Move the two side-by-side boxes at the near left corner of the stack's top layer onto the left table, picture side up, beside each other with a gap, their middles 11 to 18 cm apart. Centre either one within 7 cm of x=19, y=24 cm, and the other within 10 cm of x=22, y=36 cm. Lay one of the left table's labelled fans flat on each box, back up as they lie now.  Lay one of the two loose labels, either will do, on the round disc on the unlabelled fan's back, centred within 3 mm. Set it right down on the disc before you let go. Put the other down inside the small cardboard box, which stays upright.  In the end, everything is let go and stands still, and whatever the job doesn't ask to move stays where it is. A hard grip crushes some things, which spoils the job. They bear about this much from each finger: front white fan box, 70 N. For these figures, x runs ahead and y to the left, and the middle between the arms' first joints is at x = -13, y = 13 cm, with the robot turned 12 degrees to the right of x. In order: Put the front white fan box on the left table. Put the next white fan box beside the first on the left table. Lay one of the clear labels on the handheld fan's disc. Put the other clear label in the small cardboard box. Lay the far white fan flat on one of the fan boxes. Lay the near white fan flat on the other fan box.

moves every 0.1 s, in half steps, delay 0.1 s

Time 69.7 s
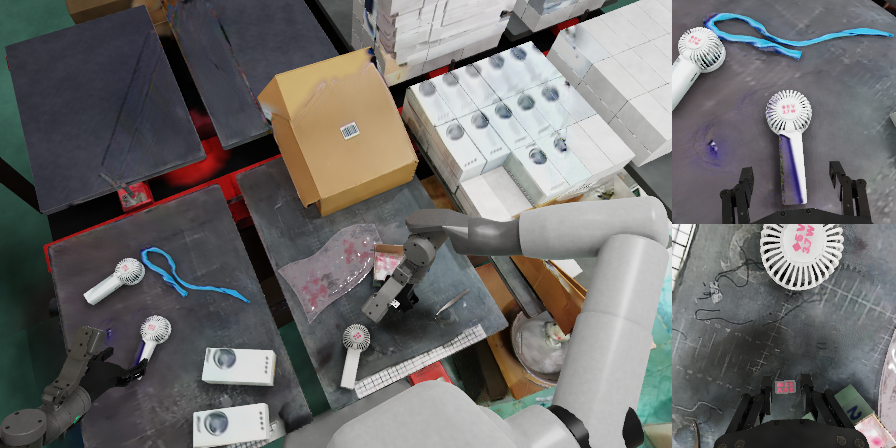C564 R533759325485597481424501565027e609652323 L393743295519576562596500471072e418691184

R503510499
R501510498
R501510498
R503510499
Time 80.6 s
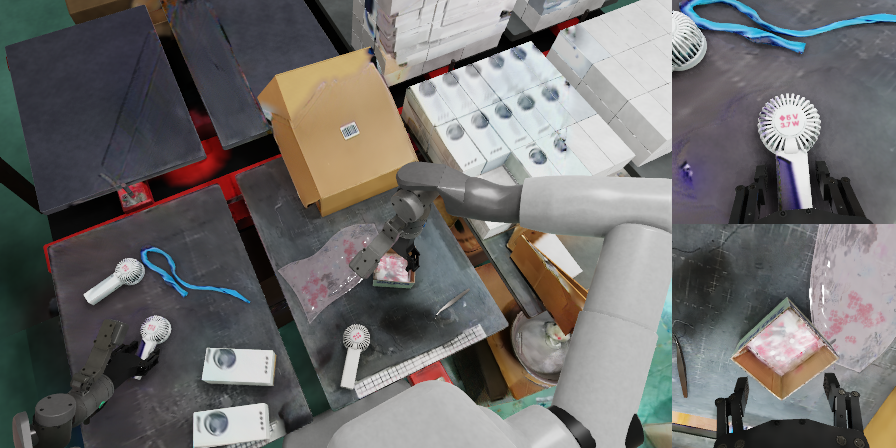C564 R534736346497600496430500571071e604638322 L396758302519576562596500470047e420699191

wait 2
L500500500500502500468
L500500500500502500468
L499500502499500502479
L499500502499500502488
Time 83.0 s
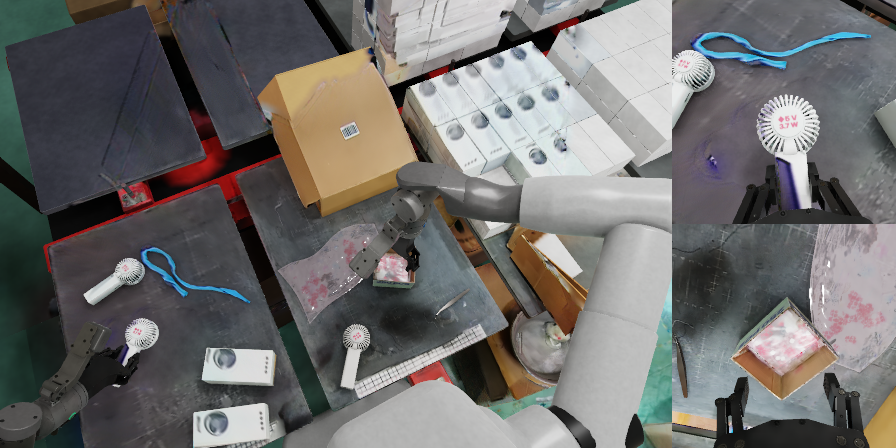C564 R534736346497600496430500571071e604638322 L396738294524577560591504458028e415685184

L535496432494544511490e487414470
L552494438495552509490e486406484
L572496443494560506490e484406503
L585500448491562501490e482412521
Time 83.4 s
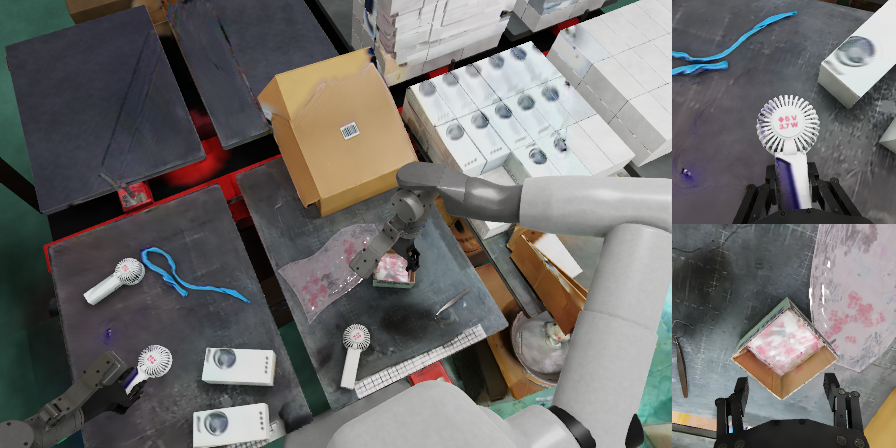C564 R534736346497600496430500571071e604638322 L405736282537579548571509430028e413668179

L595502454491564497490e482422538
L600508458492562493490e482434549
L597508461493556489490e486450550
L585508465493548489490e489464549
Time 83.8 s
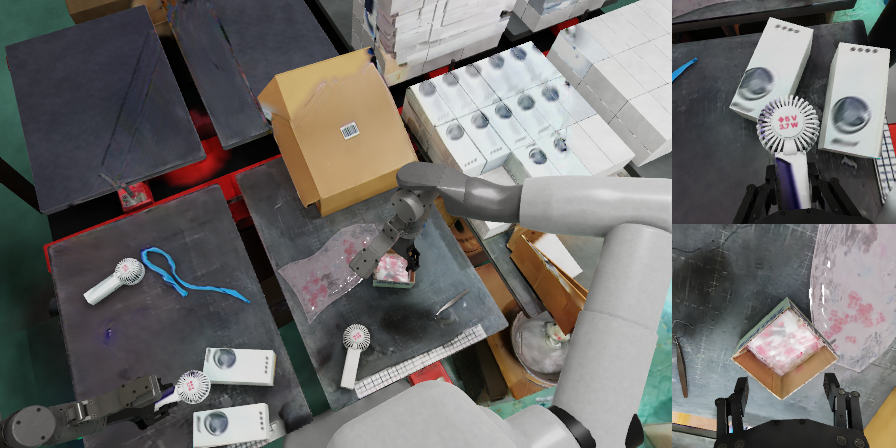C564 R534736346497600496430500571071e604638322 L424735273556579523534504406028e409653186

L565506473495536490490e492478540
L540504483496520492490e496488524
L515504493499508497490e498496510
L504500499
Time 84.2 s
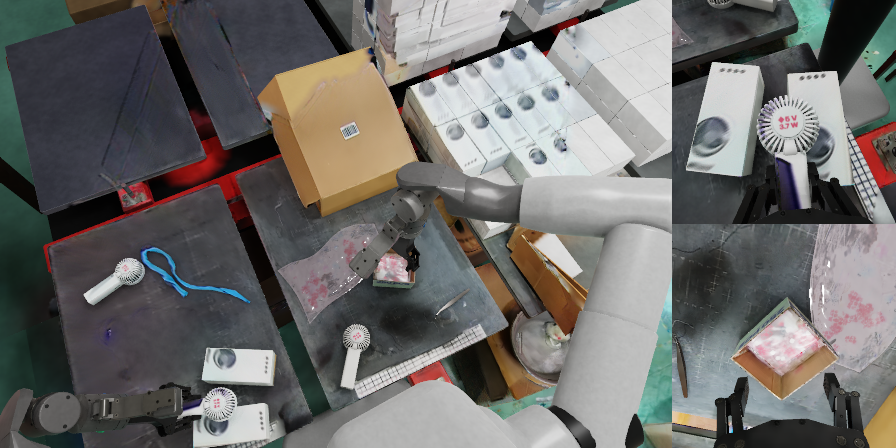C564 R534736346497600496430500571071e604638322 L435736268564576508513500401028e408649192

hold
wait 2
L524502487
L548504473
L561504467
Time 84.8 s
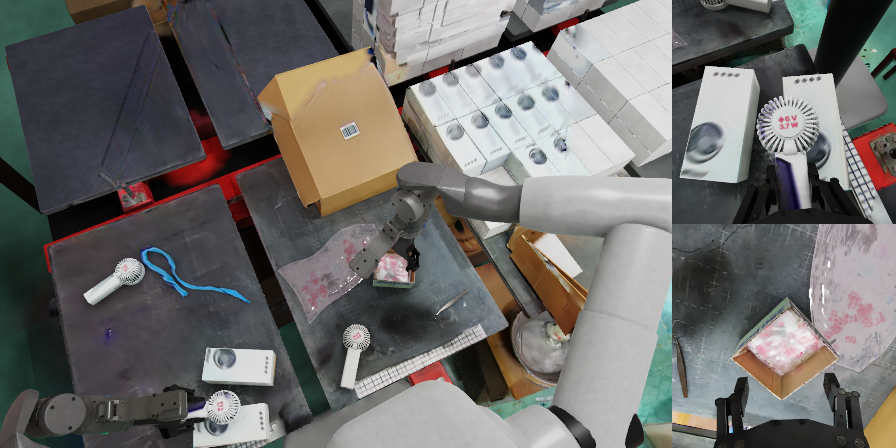C564 R534736346497600496430500571071e604638322 L438737266564577507512500401028e408651190

L562502469501502498490e517552447
L543514481e509526476
L525526490
L508528495
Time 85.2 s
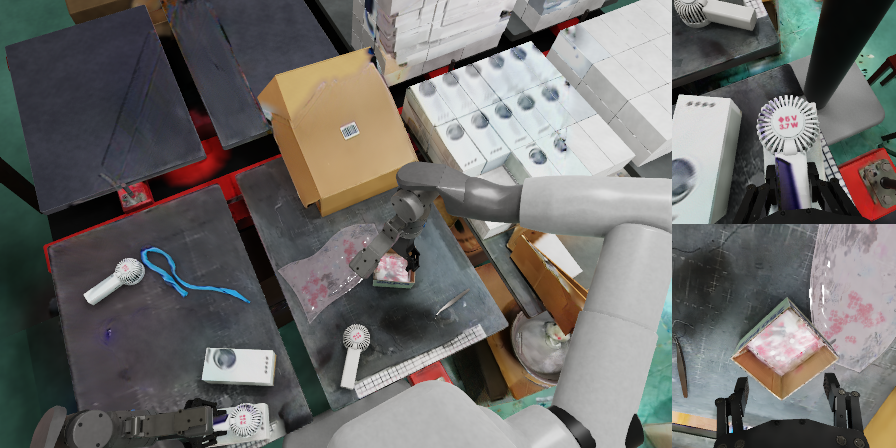C564 R534736346497600496430500571071e604638322 L447739261564576507511500401028e410658182

L503520497
L499512496498500499523
L499506496498500499523
L501502498500500500517
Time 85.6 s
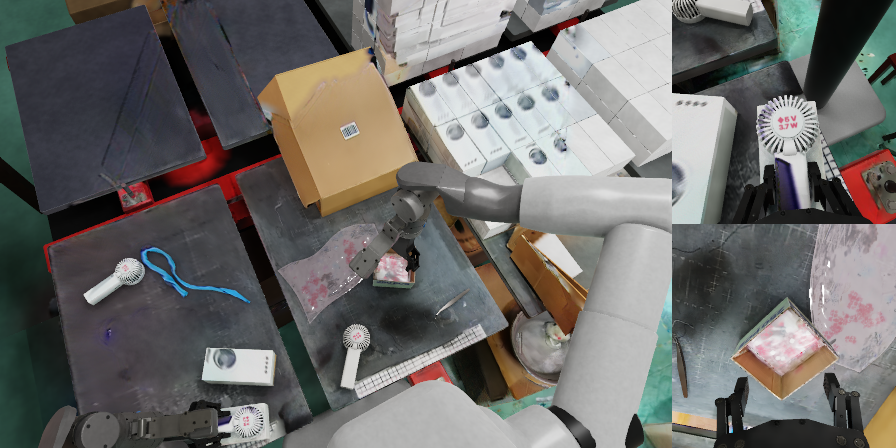C564 R534736346497600496430500571071e604638322 L448742261564576507511500401039e410656184

hold
Le499492504
Le499490504
hold
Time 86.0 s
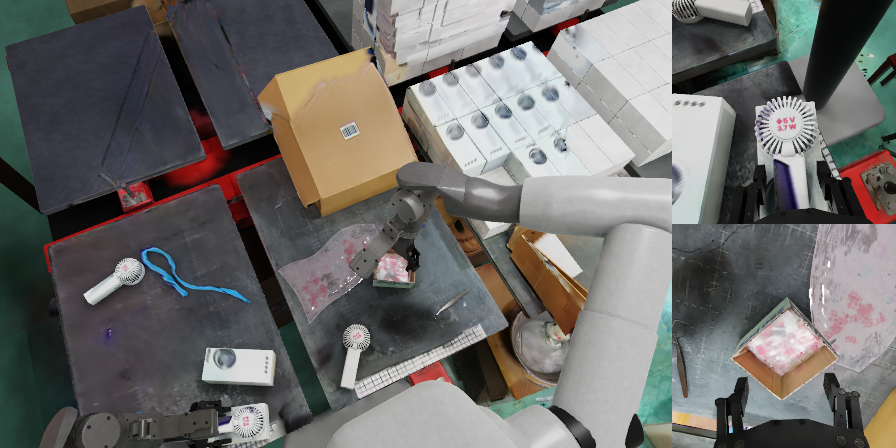C564 R534736346497600496430500571071e604638322 L448743261564576507511500401049e410656184

L500486500
L501474498
L496448505
L494432506
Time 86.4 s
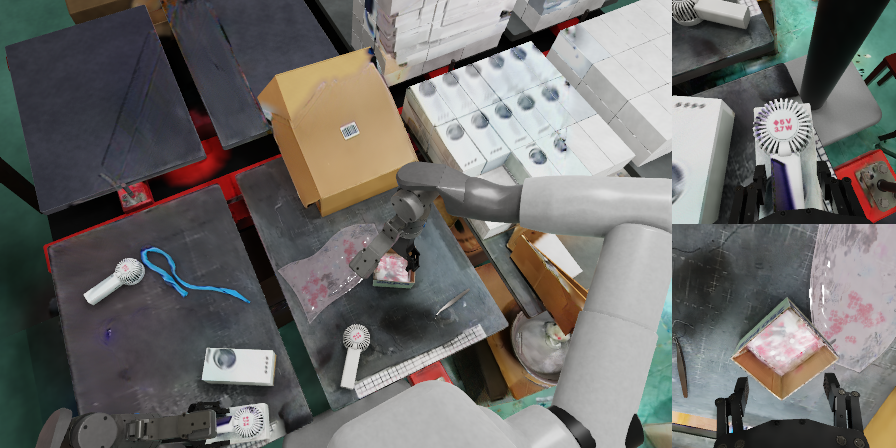C564 R534736346497600496430500571071e604638322 L448739260564576506511498401049e411659181

L492446510504498499523
L492474504503498499523
L495484496500498500515
L498488495498502499500
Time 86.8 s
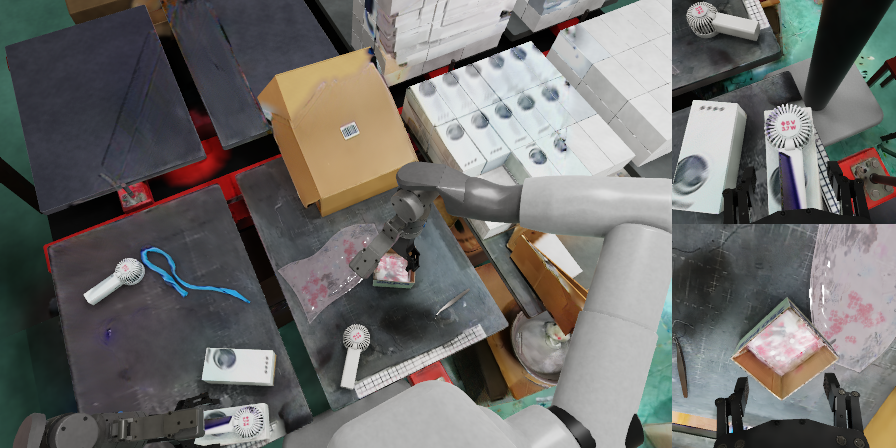C564 R534736346497600496430500571071e604638322 L446729261564577509512501401070e413661177

L494476498506496500500
L496482499506496500500
L504498495
L510506495
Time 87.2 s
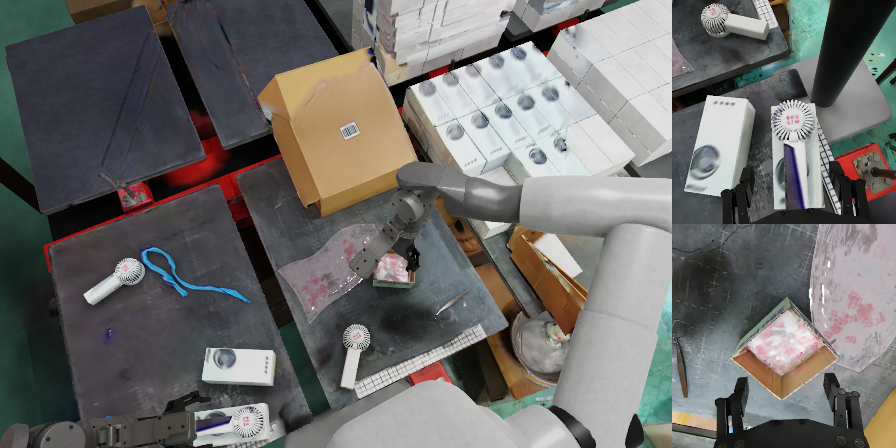C564 R534736346497600496430500571071e604638322 L444725261562577513515505401071e414659174

L508508496
L508508496
L508508496
L504504499
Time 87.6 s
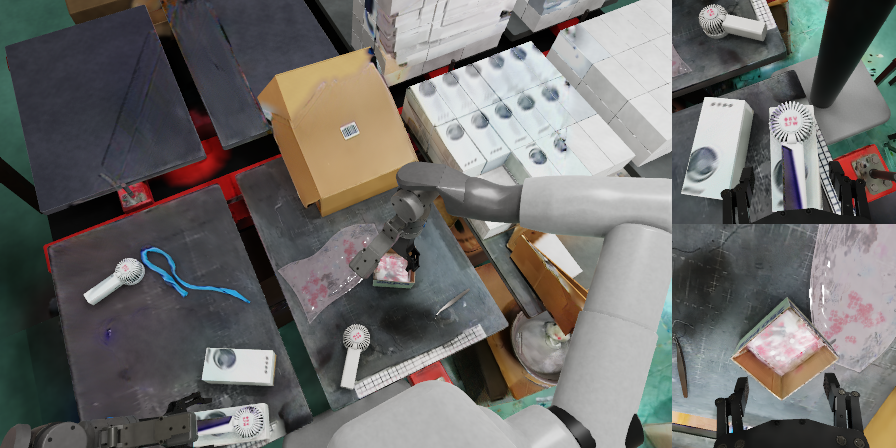C564 R534736346497600496430500571071e604638322 L444726261563577513514505401071e414659174

hold
L501498503
L499496504
L499496504
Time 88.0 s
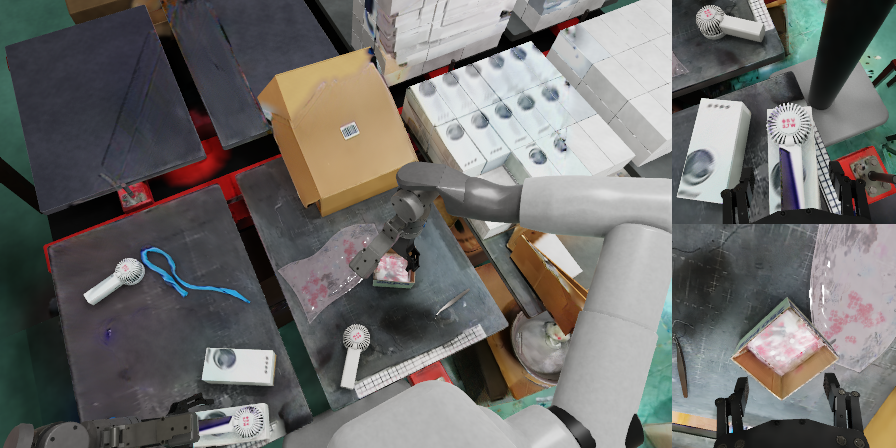C564 R534736346497600496430500571071e604638322 L445726261563577512514504401071e414659174

hold
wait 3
L499500504500498500500e500500500
L493498512503490499500e501502496
L484496526505480498500e505504493
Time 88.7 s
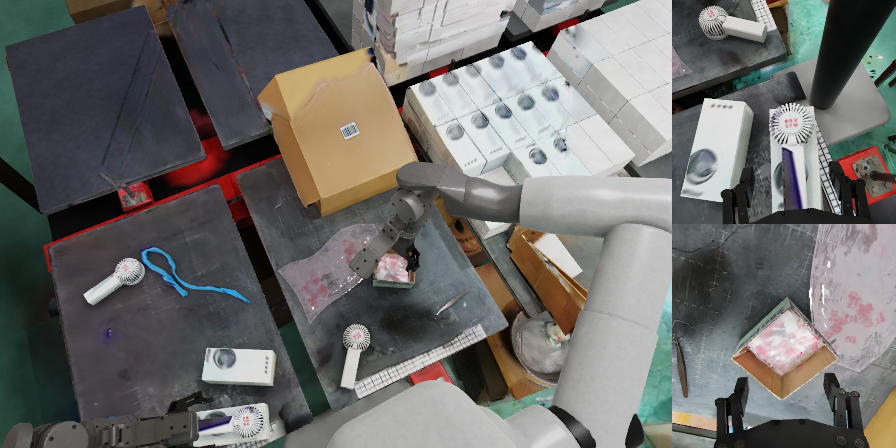C564 R534736346497600496430500571071e604638322 L444726262563576514516505401071e414659174

L473492539508472496500e506506489
L460490552510464495500e507510488
L449488560513458494500e509514486
L434486565515452495500e510518484
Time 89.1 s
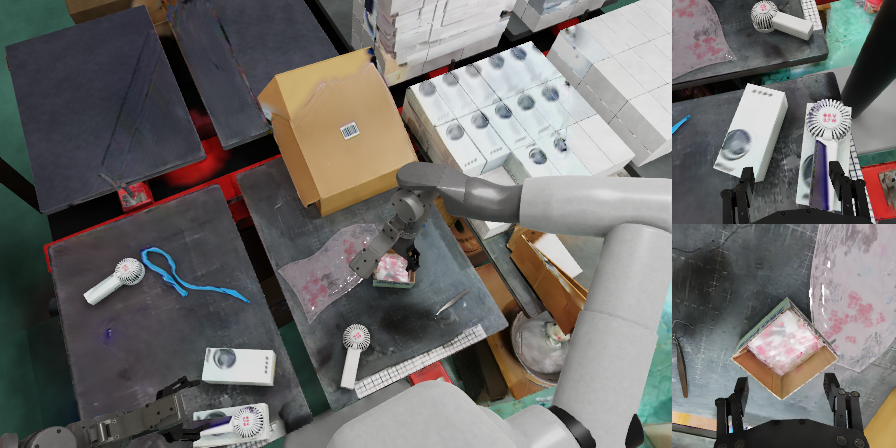C564 R534736346497600496430500571071e604638322 L438724271560573532537510408071e415661172

L420484569515446493500e512524483
L408484567516440491500e512530483
L396486565517438489500e514534486
L388490557517438489500e512540490
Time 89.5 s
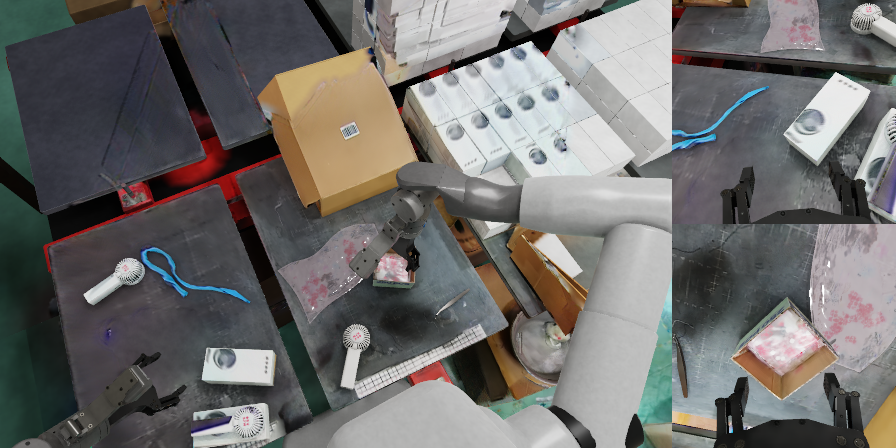C564 R534736346497600496430500571071e604638322 L421721286545564562571517431071e418666169

L382498551515436488500e512546496
L383508543511436487500e510550502
L390518535507440486500e507552511
L400526530506446483500e504554518
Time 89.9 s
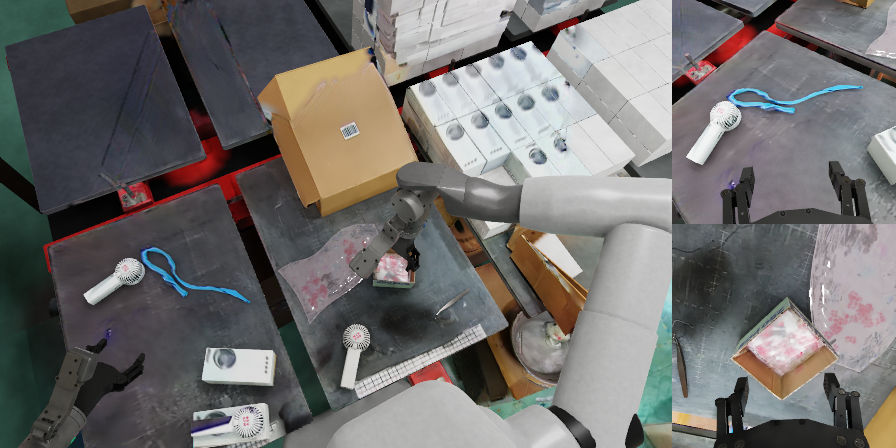C564 R534736346497600496430500571071e604638322 L397721296516555582595514472071e420675169

L411536528504450484500e502554524
L426544529499454485500e501552532
L445550529497458486500e498548540
L459550530494464487500e497544544
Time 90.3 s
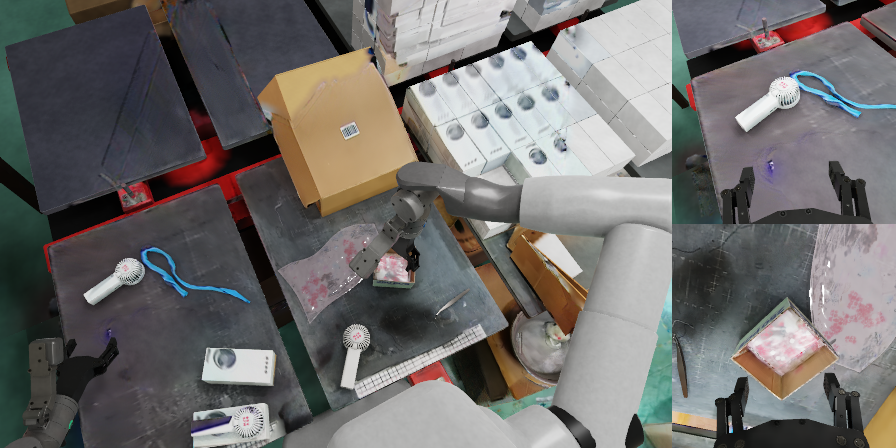C564 R534736346497600496430500571071e604638322 L379730301491554583600504509071e420685174

L474550531490472488500e493538549
L485544535489476490500e492532552
L493538536490482492500e492526550
L501532532489486496500e493522549
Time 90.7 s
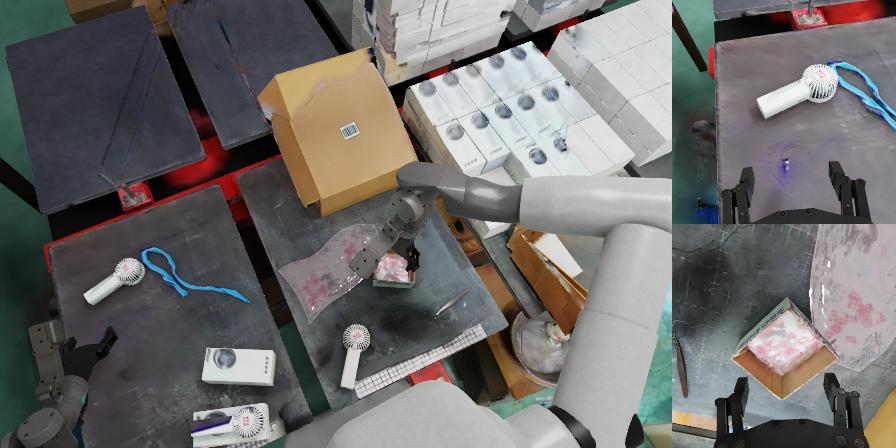C564 R534736346497600496430500571071e604638322 L373740307478561576596498529071e419692183

L502526529488488498500e493516544
L507518528490494498500e494510540
L506514524492496499500e494508534
L505508517494496500500e496504524
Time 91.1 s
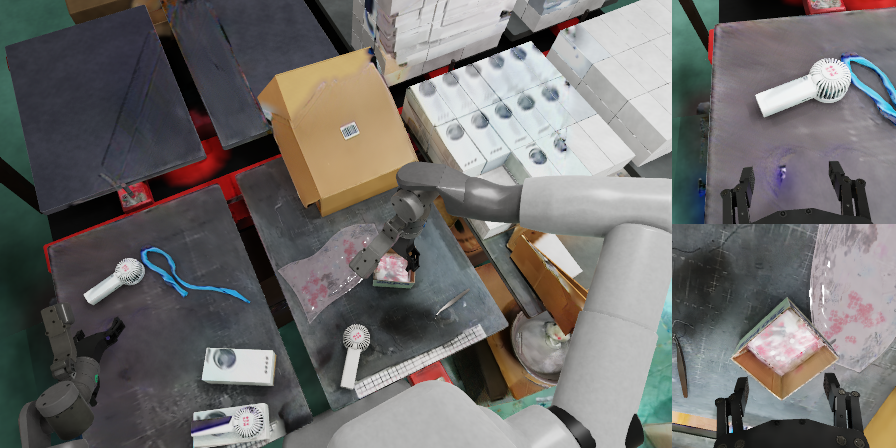C564 R534736346497600496430500571071e604638322 L373745312474568569593499537071e417695192

L505506510e497502514
L503504503e500502506
L502504501
hold
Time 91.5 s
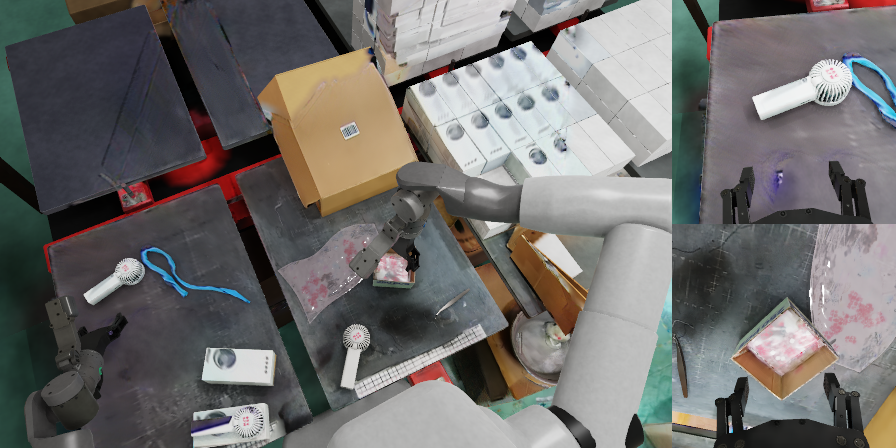C564 R534736346497600496430500571071e604638322 L374746313473569567593500538071e417696195

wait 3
L487502523498498499460
L473502546496496499460
L467498562499496497460
L462496565498496499460
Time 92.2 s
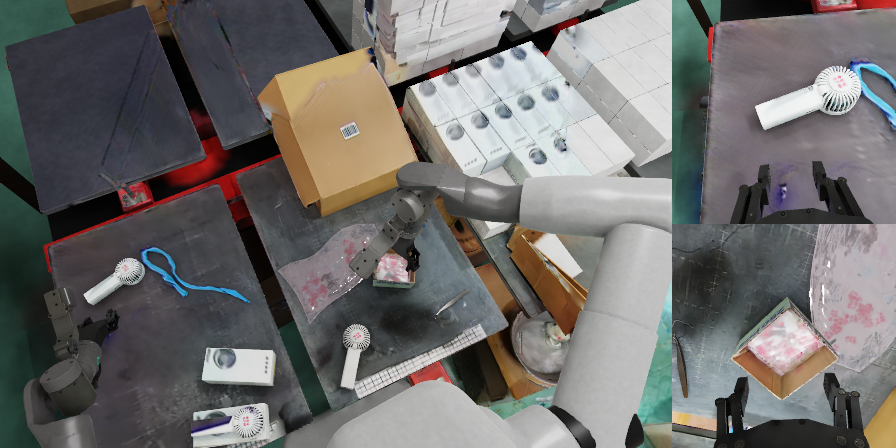C564 R534736346497600496430500571071e604638322 L370747319472570565592500539035e417697202

L462498565498494499471
L464498566499494497487
L464500564499494497500
L462498563
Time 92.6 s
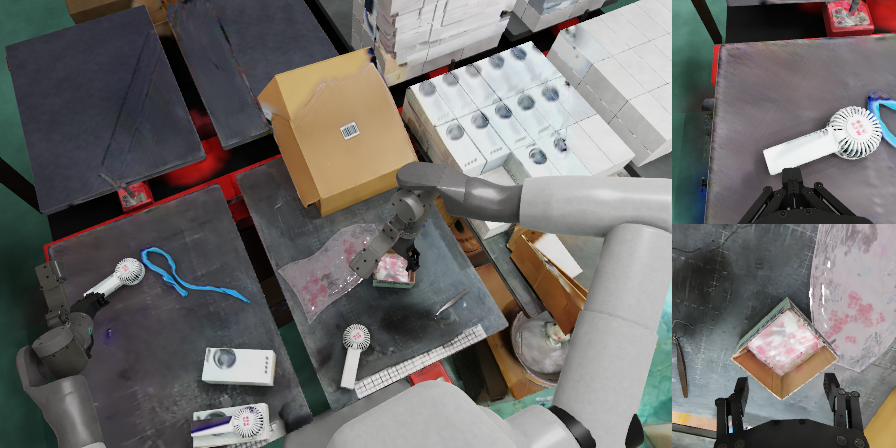C564 R534736346497600496430500571071e604638322 L362747331470572563590500543000e417697219

L466504560498496499500
L466508554
L476520536500496500500
L484530520
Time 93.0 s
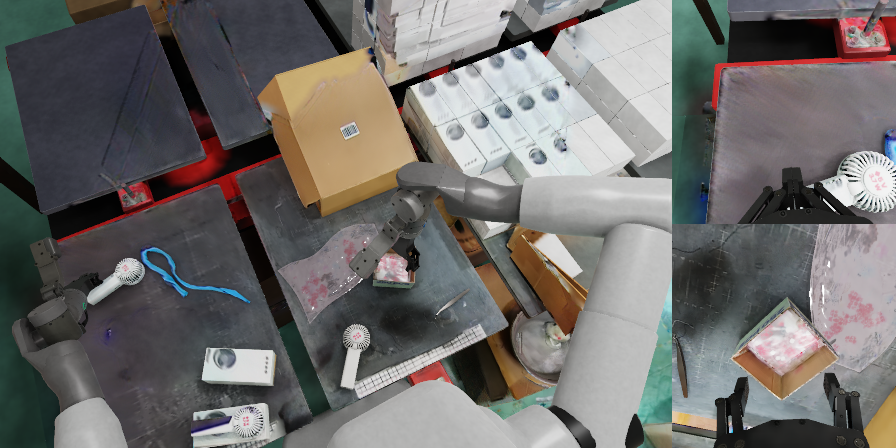C564 R534736346497600496430500571071e604638322 L356749342469573562589500545000e419692235

L494540504
L501536498
L506522483
L515512469
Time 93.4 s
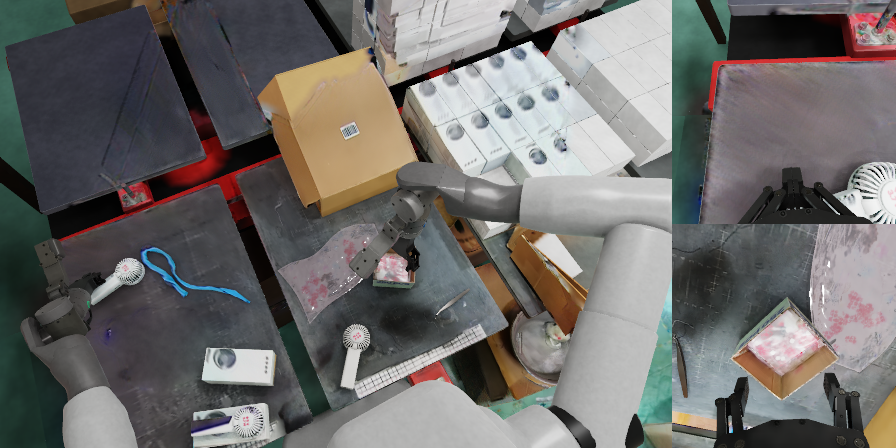C564 R534736346497600496430500571071e604638322 L355755343469572561589500546000e421692238

L517502464
L519502464
L523502466
L523502466
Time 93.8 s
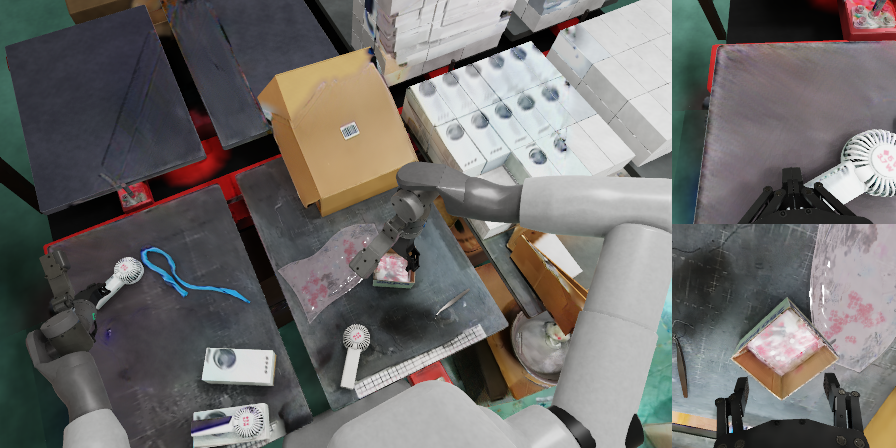C564 R534736346497600496430500571071e604638322 L359756337469573561589500546000e419697229

L526502469
L527502472
L530502475
L532502475
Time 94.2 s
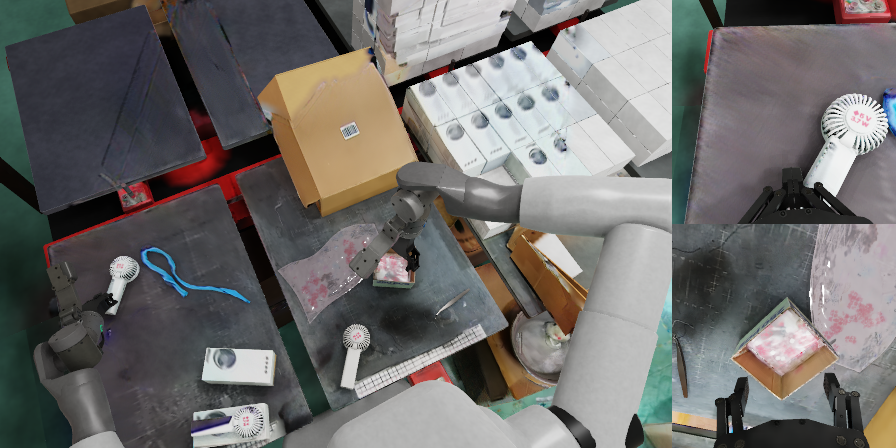C564 R534736346497600496430500571071e604638322 L364756331469573561589500546000e419700220

L523482485
L509462493498502499500
L504454499500514500500
L508458503499524502500
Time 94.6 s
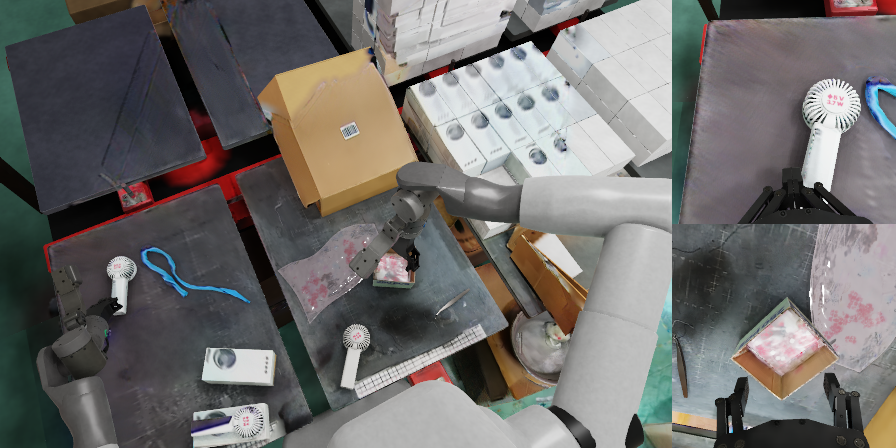C564 R534736346497600496430500571071e604638322 L368752329471573561590499544000e418700216

L509472499497530503540
L515478501497536501540
L510482497496536501540e474448497
L508484496496534501540
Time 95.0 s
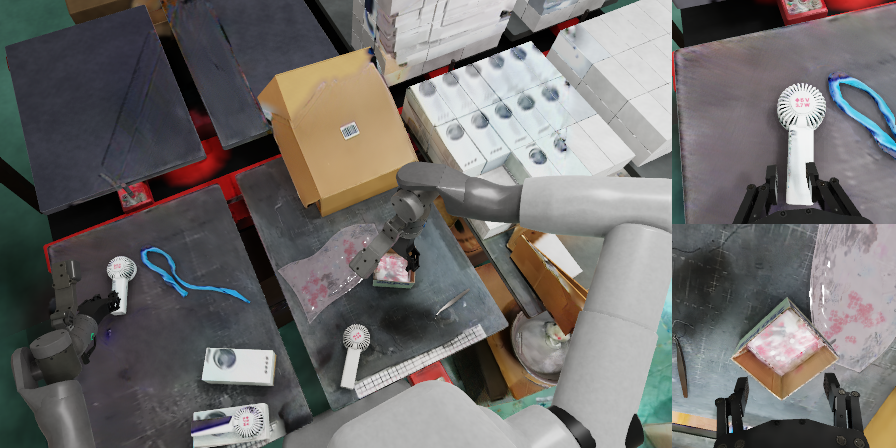C564 R534736346497600496430500571071e604638322 L372747329486574566598499521034e414692214

L507484498497534501532
L509486499497534501519
L504488499497526501506
L502490501497518501500
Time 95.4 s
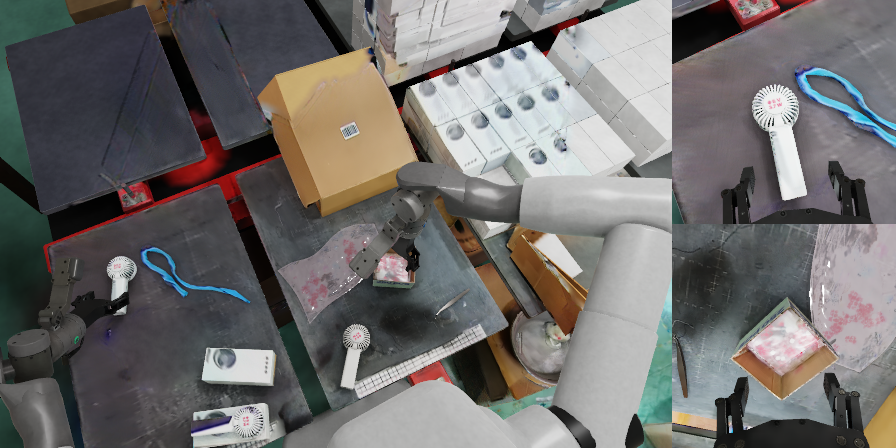C564 R534736346497600496430500571071e604638322 L375744329503576565600499496071e410685216

L500494500499510502500
L501496503
hold
hold
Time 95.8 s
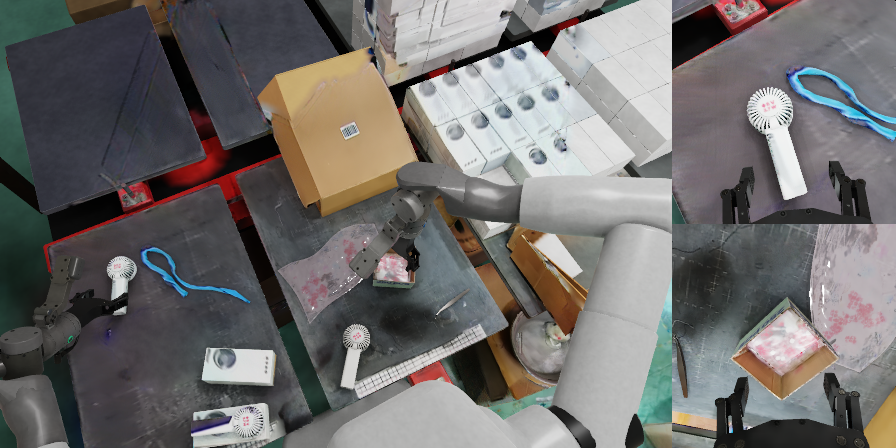C564 R534736346497600496430500571071e604638322 L375743329507576564599500490071e410683218

L498506506500494500474
L498512512500488500474
L501524522501482498483
L501530528501478498500
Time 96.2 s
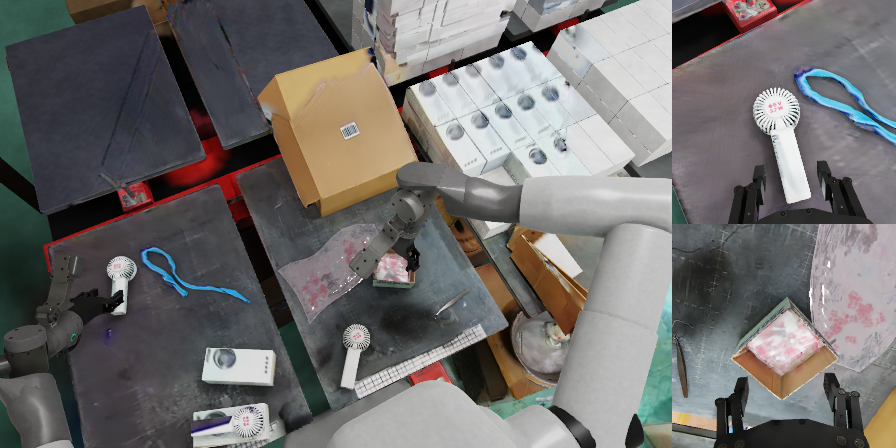C564 R534736346497600496430500571071e604638322 L374745331502576565600500497048e411685219

L502534529500478500500
L502534524500482500500
L503524514499490497500
L502522507
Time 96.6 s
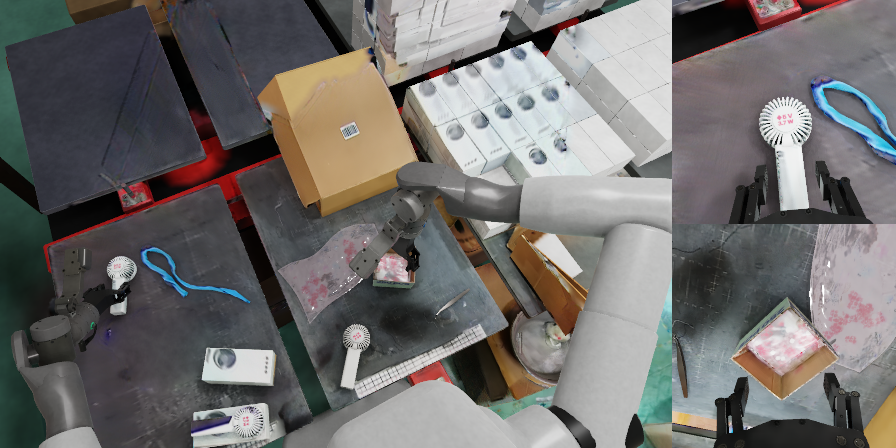C564 R534736346497600496430500571071e604638322 L374750336493576565599501510046e413690223

L498518506500496500500
L497518508
L500518506
L501516504
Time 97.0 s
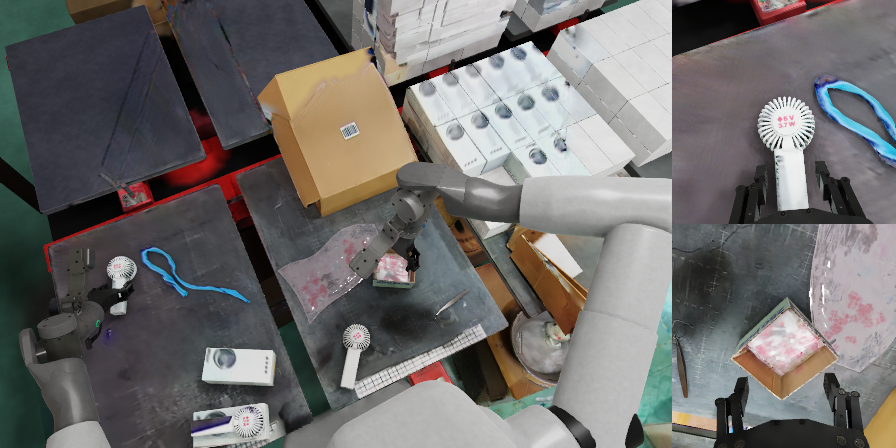C564 R534736346497600496430500571071e604638322 L374754337492576564599500512046e415691225

L501514504
L501514504
L501514504
L501508504
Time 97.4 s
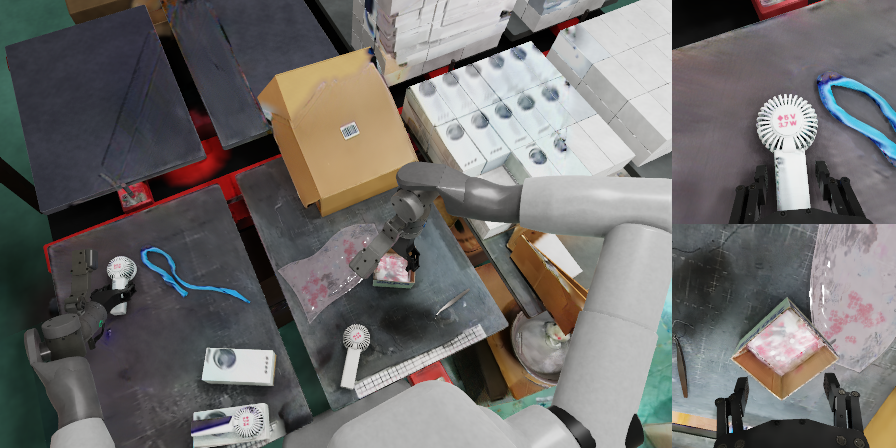C564 R534736346497600496430500571071e604638322 L374757338492576564599500512046e415692226

hold
hold
hold
hold
L500500500500500500468
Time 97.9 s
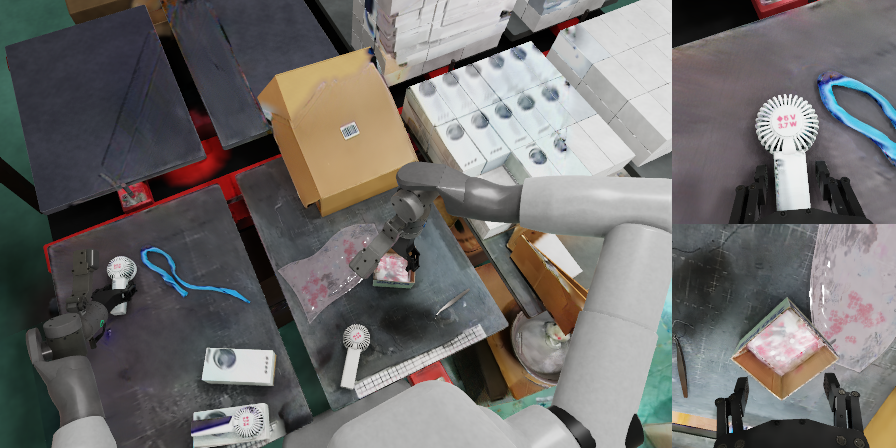C564 R534736346497600496430500571071e604638322 L374758338492576564599500512046e416692227

L500500500500500500468
L500500500500500500479
L500500500500500500488
L500500500500500500488
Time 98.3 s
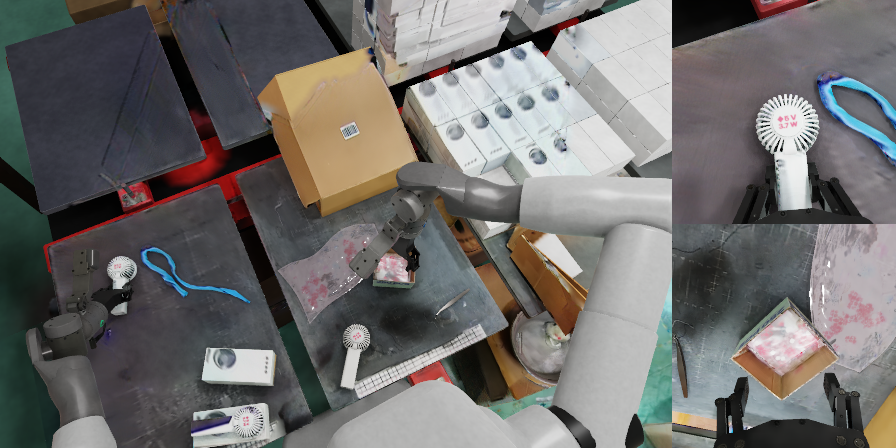C564 R534736346497600496430500571071e604638322 L374758338492576564599500512028e416692227

L500500500500500500488
L500484500
L500466500
L499436502
L497416503
L497414503
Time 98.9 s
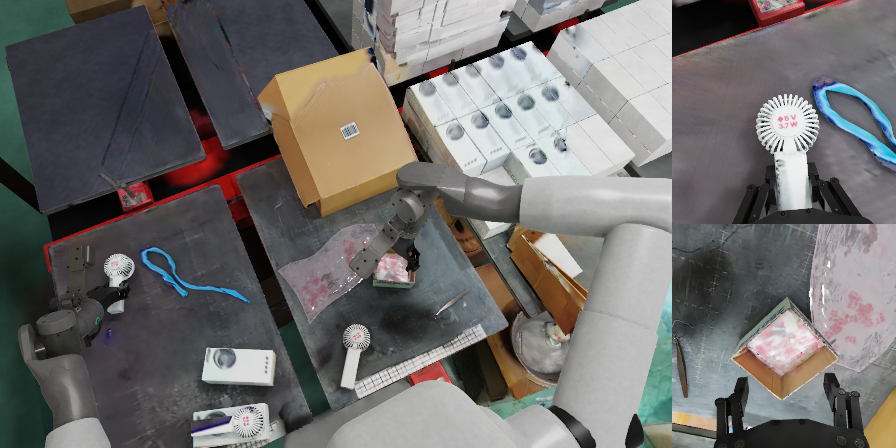C564 R534736346497600496430500571071e604638322 L374750338492577563599500512028e414690226

L497420503
L499454502
L499480504
hold
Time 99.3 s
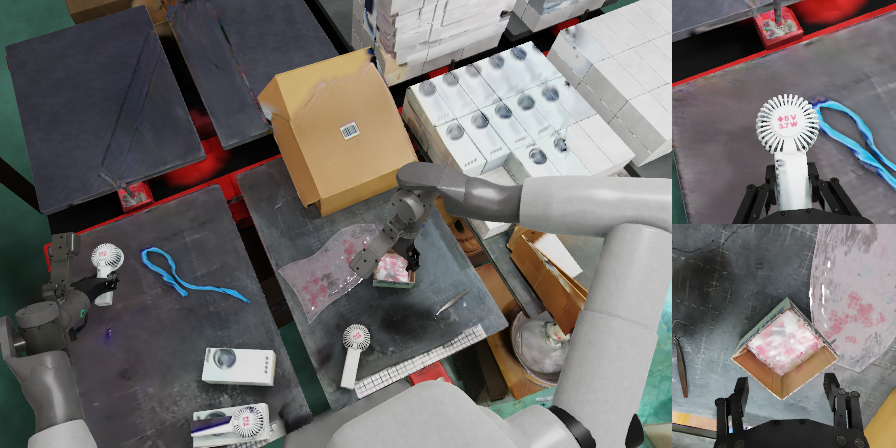C564 R534736346497600496430500571071e604638322 L374738338492576564599500512028e412686224

hold
L505494504502502501490e498498499
L519480518505510504490e496492499
L541462534510524508490e492480499
L567448543513538511490e488470498
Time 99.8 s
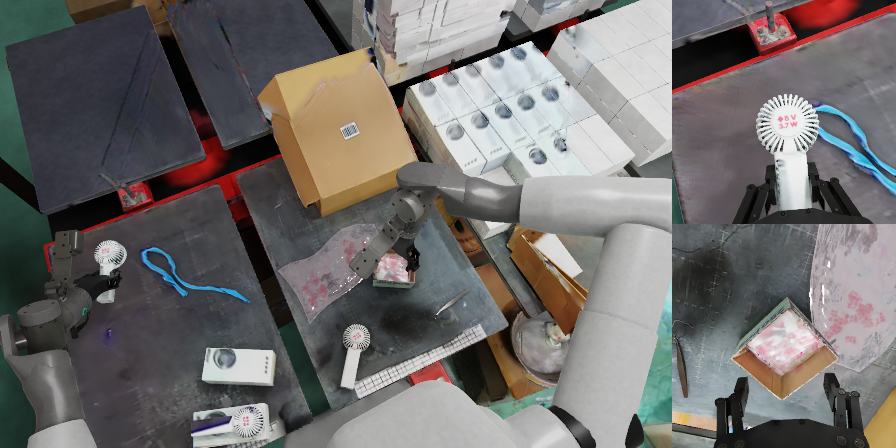C564 R534736346497600496430500571071e604638322 L377736341494575566600501507028e412685224

L589444541514548514490e486462497
L611448529514558516490e485456495
L626460509509566516490e486452493
L635478481503570514490e485450488
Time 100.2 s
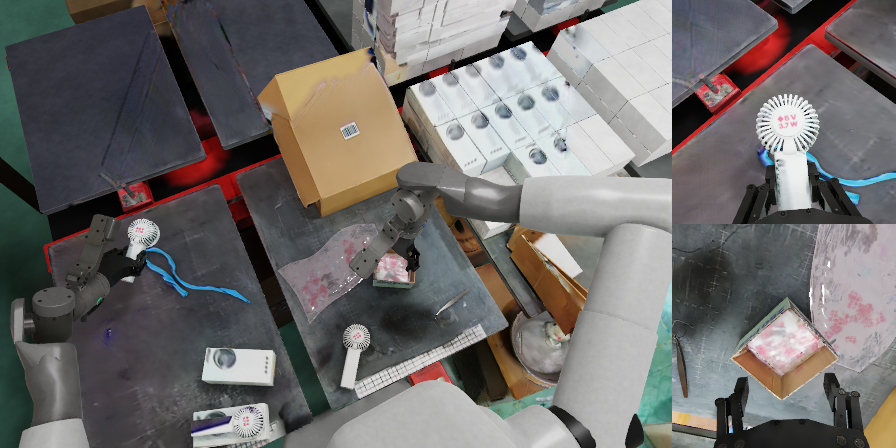C564 R534736346497600496430500571071e604638322 L397726348514568572595511470028e409677223

L637496450498572512490e486448484
L629514419494572511490e488448481
L615526393489572507490e489452477
L597534371485568505490e492456476
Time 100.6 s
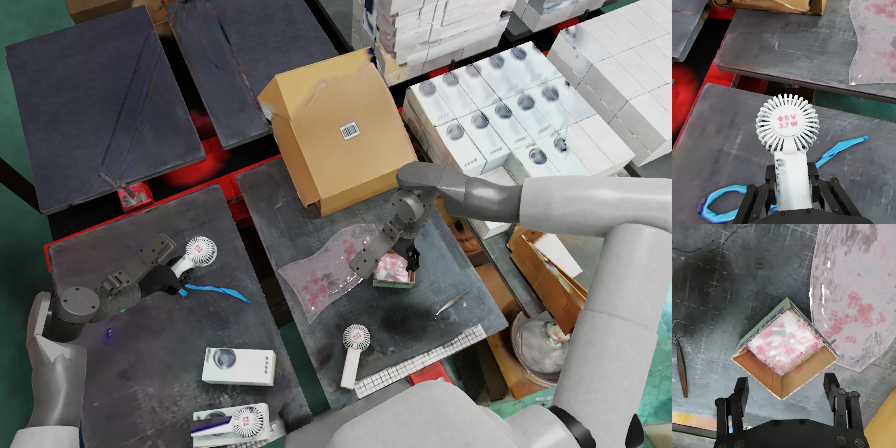C564 R534736346497600496430500571071e604638322 L425726335544571555566516426028e407667220

L577536362484562503490e495460473
L561532360483556500490e497466473
L545526370483548500490e498472476
L532520388485540499490e499478480
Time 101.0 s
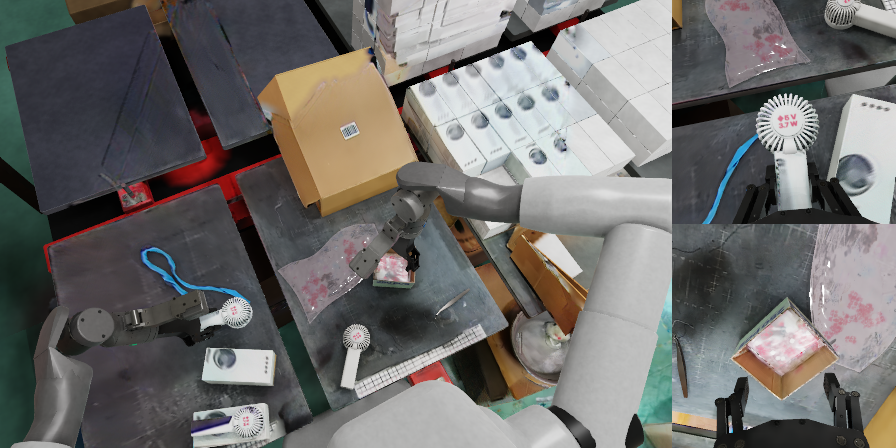C564 R534736346497600496430500571071e604638322 L441733308561576523527506404028e405660216

L520514414490528498490e499484485
L509508450494516498490e500490489
L503502480498506499490e499496496
L501500496
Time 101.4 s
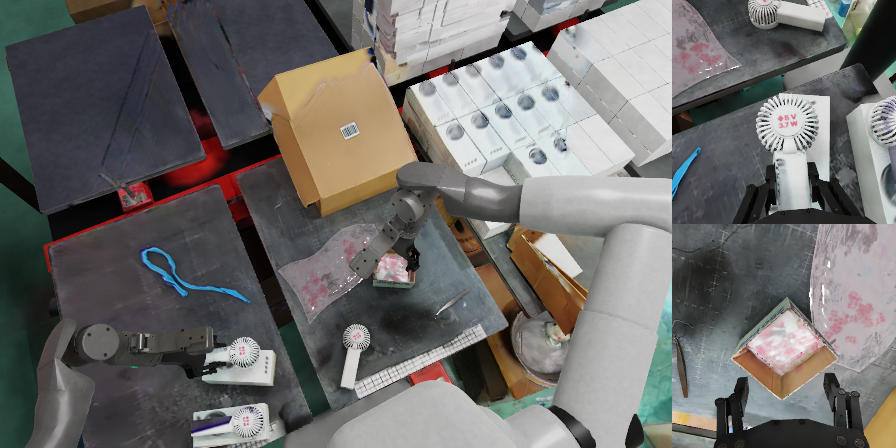C564 R534736346497600496430500571071e604638322 L445736293564576506510500401028e405657213

hold
hold
hold
L514506490
L526514480
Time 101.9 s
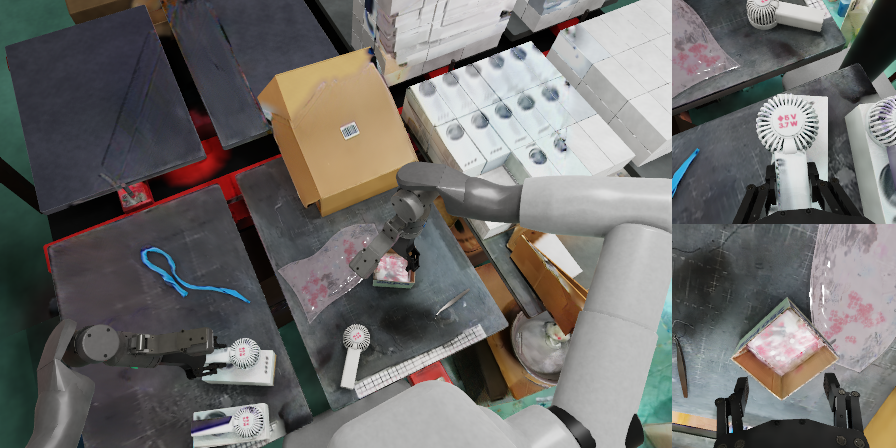C564 R534736346497600496430500571071e604638322 L445736292564576507510500401028e405657212

L527524478
L519532481
L510530489
L505522493e500494513
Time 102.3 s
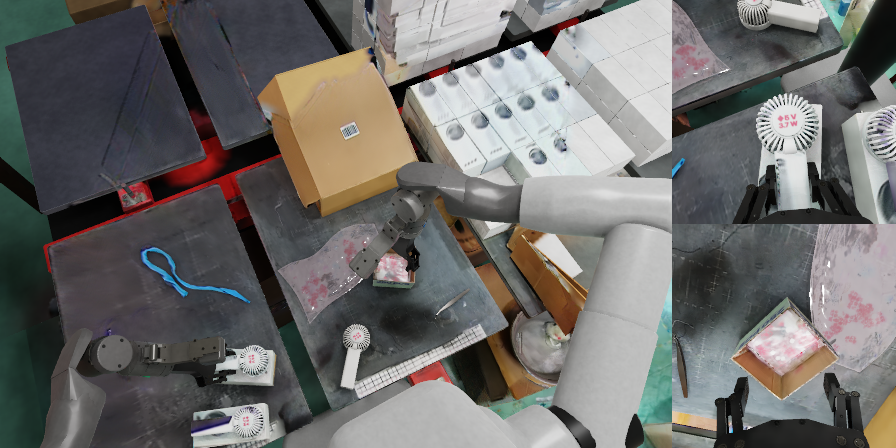C564 R534736346497600496430500571071e604638322 L449740289564577507510500401028e405658210

L503512499498502499523e500492513
L500504500500502500523
L499500502500500500517
hold
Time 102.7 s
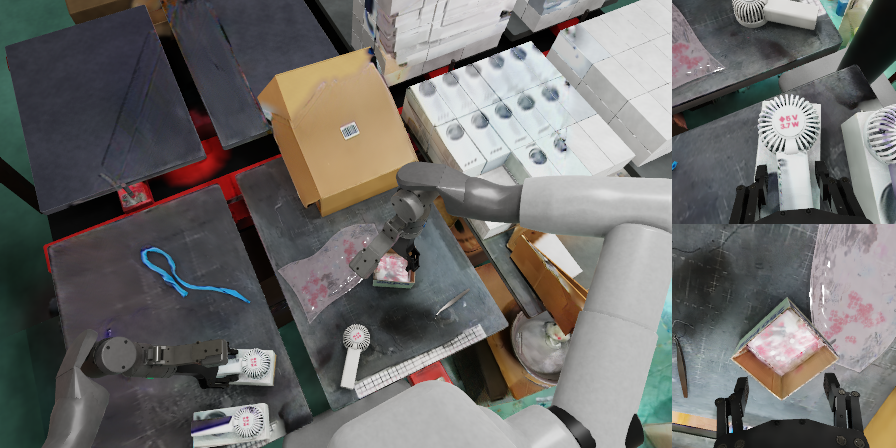C564 R534736346497600496430500571071e604638322 L450742289564576506510500400047e405657212

hold
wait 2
L501486498
L501474498
L497450503
